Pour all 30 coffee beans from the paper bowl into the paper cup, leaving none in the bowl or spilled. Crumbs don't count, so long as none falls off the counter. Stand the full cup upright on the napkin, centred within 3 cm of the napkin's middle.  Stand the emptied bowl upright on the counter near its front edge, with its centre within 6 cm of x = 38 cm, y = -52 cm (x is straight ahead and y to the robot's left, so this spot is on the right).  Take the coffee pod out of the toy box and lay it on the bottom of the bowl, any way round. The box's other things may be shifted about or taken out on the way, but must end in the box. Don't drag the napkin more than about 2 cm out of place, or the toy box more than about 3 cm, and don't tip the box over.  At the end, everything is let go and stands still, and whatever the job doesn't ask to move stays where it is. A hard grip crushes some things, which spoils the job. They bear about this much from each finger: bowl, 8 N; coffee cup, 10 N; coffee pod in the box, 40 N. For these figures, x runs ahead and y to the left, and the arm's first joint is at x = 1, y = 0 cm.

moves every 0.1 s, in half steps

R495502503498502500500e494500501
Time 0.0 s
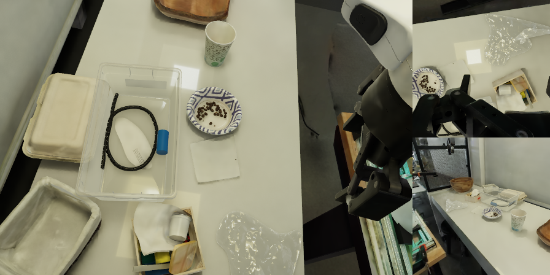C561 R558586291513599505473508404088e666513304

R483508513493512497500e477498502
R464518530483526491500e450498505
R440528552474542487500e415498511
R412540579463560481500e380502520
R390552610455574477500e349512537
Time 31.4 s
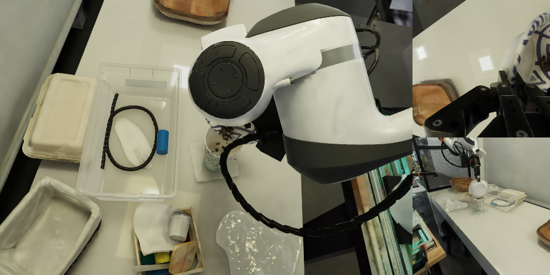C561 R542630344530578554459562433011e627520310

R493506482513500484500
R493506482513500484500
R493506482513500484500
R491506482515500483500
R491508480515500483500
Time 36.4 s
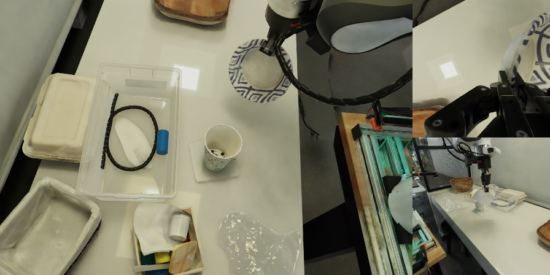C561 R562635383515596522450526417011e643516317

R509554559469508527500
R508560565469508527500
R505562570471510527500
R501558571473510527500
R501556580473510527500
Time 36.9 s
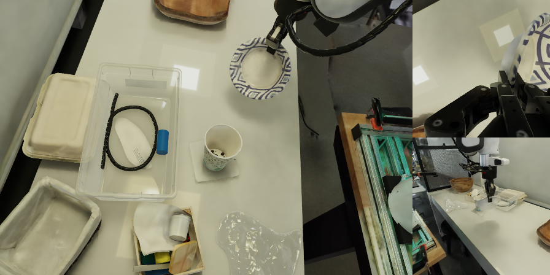C561 R567646393501600501445502416011e639518325

R500558586473510527500
R498554585475510526500
R500556589473512524500
R502558590471512523500
R500556586472510521500
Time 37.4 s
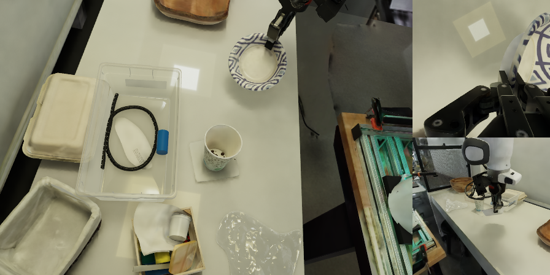C561 R569654404488598486443482420011e634523335

R502556588471510523500
R500558589471510525500
R498554585471510523500
R498556587471510525500
R498558589469510525500
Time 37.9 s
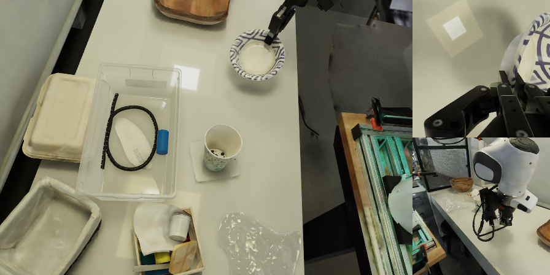C561 R573665418474591467445459428011e630535353

R496556587471510525500
R497560591471512525500
R497562593471512525500
R494558586473510524500
R494556578476510520500
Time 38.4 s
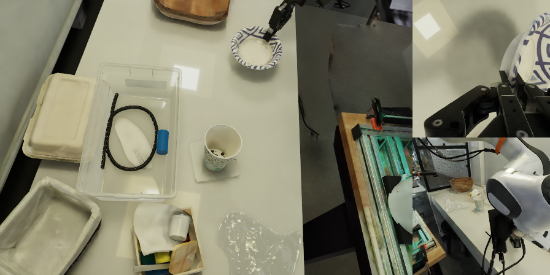C561 R576674431462580453449440439011e632552369

R491552568481508517500
R487546557485508514500
R487538548488508512500
R485526538492506509500
R486522530495506507500
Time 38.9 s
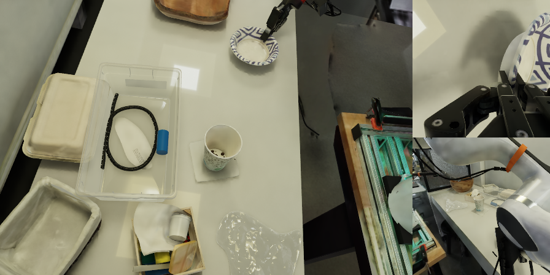C561 R577682437456573447452432445011e634567378

R487518526495506505500
R490518522495506505500
R492520521495508505500
R492518519495508503500
R493518515495508503500
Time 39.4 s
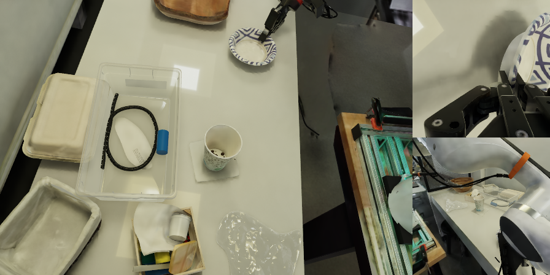C561 R576685439455571446453430446011e634572380

R494518513498508502500
R492512513498508502500
R492508513498508502500
R492504513498508502500
R492502513498508502500
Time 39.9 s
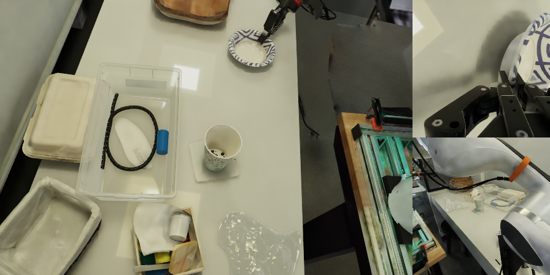C561 R576686439455571446453430446011e634574381

R492502511498508502500
R494502511498508502500
R496504509498506502500
R499504506
R499502504
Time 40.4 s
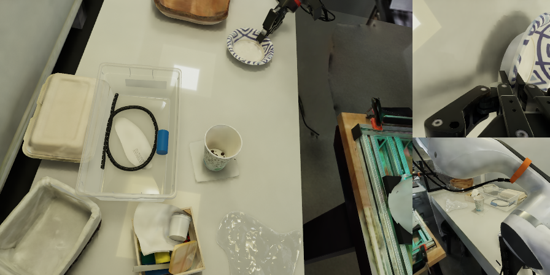C561 R575687441452570447453429448011e635575381

hold
hold
R502498498500500498508
R502500498500500498508
R502500498500500498506
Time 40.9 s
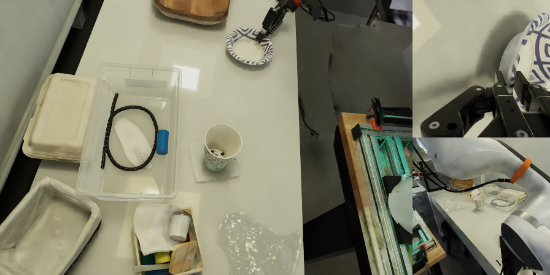C561 R575687441452570447452429449019e635575381

hold
R507492503
R514482511
R519462516502496498510
R525446521502494498510
R520426504507484497525
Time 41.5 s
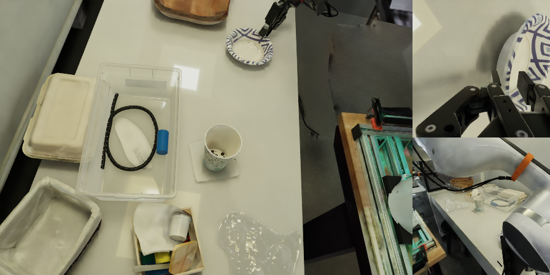C561 R577682443453570447453429448028e635574381

R515412486511476496517
R499410449516464493516
R486412414520454491507
R480432390520452491500
R481450383520454491500
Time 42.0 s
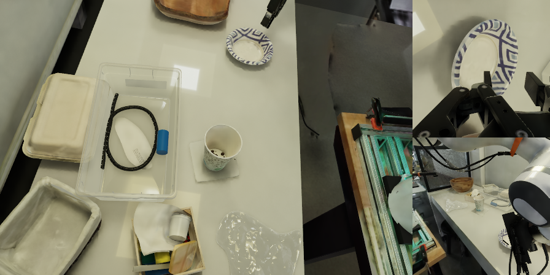C561 R572667436465575443463434435045e631563375

R489466386520458493500
R504482415517468495500
R505484418517470495500
R505484418519468495500
R496482410521466496500
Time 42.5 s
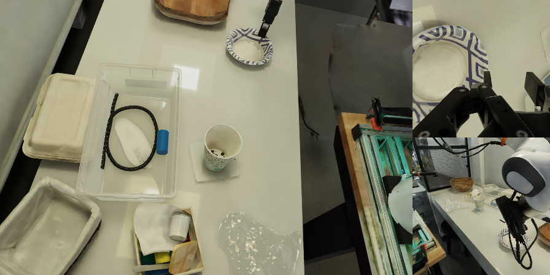C561 R568663420478579443474439425045e626551366

R498482424519470497500
R493480419519468497500
R493478417519466497500
R490478411521464498500
R494482426518470499500
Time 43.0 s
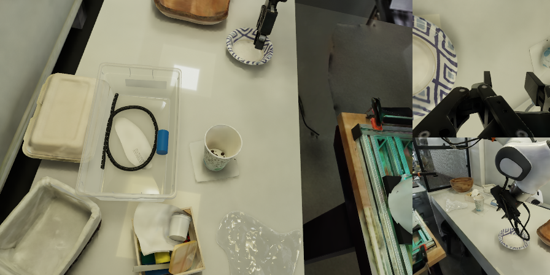C561 R563660408488583445484444418045e624543358

R490480421518468499500
R491478419518466499500
R488478412521462498500
R491482429518468499500
R489480427518468499500
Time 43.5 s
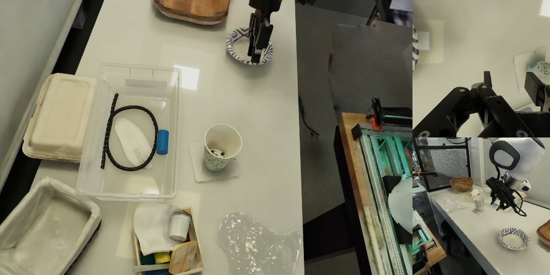C561 R557656393500587450499450413045e622536348

R490478425520466500500
R487478418520464500500
R490480431518468499500
R489480429520468500500
R487482426520468500500
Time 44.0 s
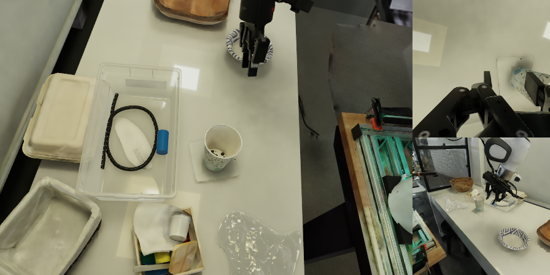C561 R553653379509590457514456411045e622531340

R482482419522466500500
R488486435518472499500
R486488432520470502500
R484490432522468502500
R482492423522464502500
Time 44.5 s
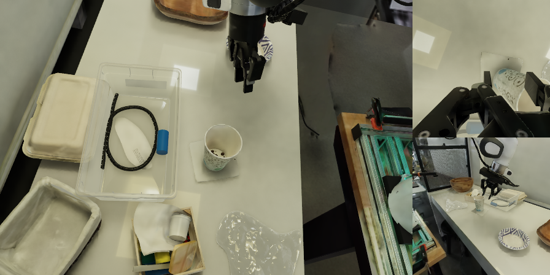C561 R548650366516592465528462412045e622528333

R475494414524462504500
R474496410524460504500
R473498414523460506500
R475500416523460506500
R475500418523460508500
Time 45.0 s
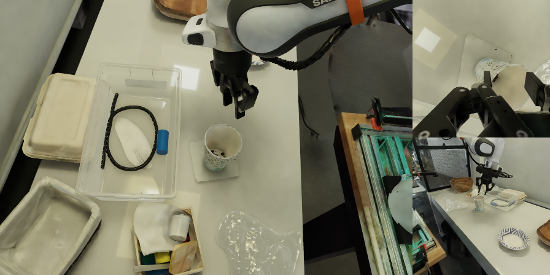C561 R541651349522595478548470417045e621526326

R474500420523460508500
R472500420523460508500
R471500417523460508500
R470500419523460508500
R469500417523460508500
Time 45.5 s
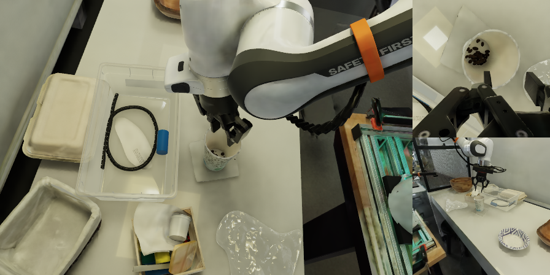C561 R535651333523597492565479427045e619525320

R467500417521460510500
R464500418521460510500
R462502418521460510500
R460504417519458510500
R457506417519460510500
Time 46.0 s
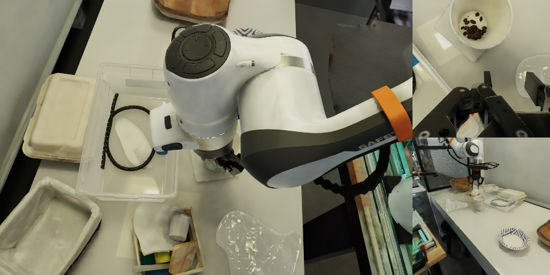C561 R530651317521597507580487442045e618525314

R451510414519460510500
R447512413517458509500
R443514412517458509500
R443520410517460509500
R443526410517460509500
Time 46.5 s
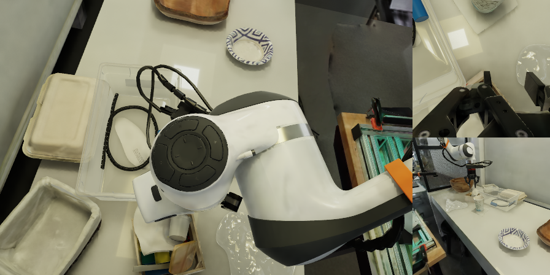C561 R524652303516597520590493458045e614528309

R445528412515462507500
R456524433511470506500
R458524441509472506500
R462520452509476506500
R466518455509476506500
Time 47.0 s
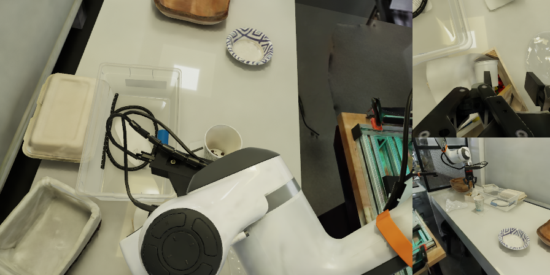C561 R518657291510595529596497474045e607532304

R470516456507480505500
R473514458505482505500
R476510465505484505500
R477506471505484505500
R479506472505486505500
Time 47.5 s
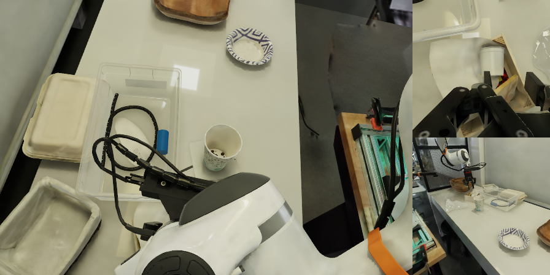C561 R516660286508595532598499480045e604535302

R481506472505486505500
R481506470505486505500
R483504472504486503500
R486502477504488503500
R487500483504490503500
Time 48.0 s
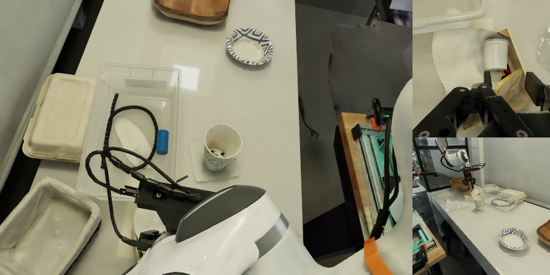C561 R514662283506594533599499483045e603537301

R488498486504492503500
R490496488504492503500
R490496486503492505500
R494496487502494502500
R496498491
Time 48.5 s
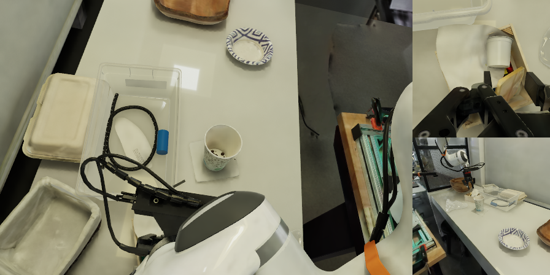C561 R513661282504594534599501486045e603537300

R497500495
hold
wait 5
R502510509
R503522515500498500500
R504538521
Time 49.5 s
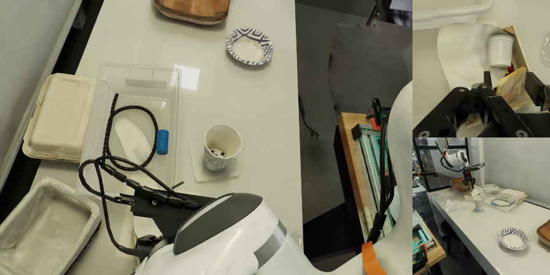C561 R513662282504594535599500487045e602538300

R505550525500496502500
R505558525
R504560523
R503544517
R502538513
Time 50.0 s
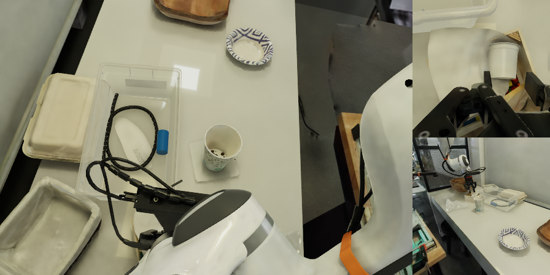C561 R514671287505593536599500488045e599541302

R502532511
R502530511
R502524509
R502522509
R501520508
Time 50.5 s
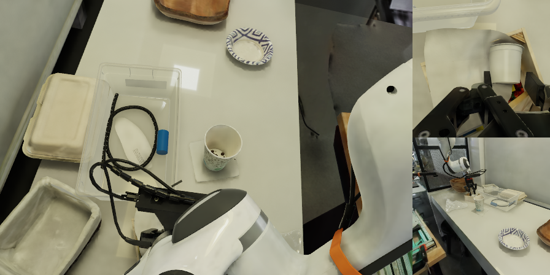C561 R514675288505593536599500488045e598543302

R501522508
R501522508
R501522508
R503520507
R501516506
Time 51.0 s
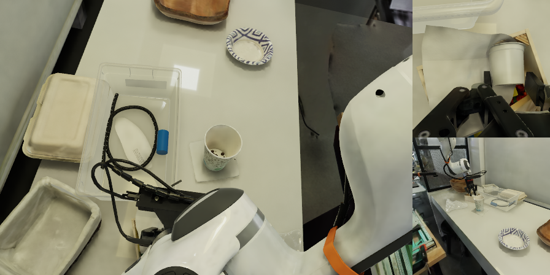C561 R514678289505593536599500488045e596544302

R501510504
R502508502
R502506502
R502506502
R502506502
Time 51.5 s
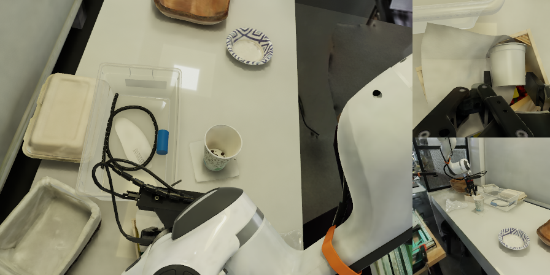C561 R514679289504593535599500488045e596544302

R502504502
hold
R502496500
R502494500
R502494498
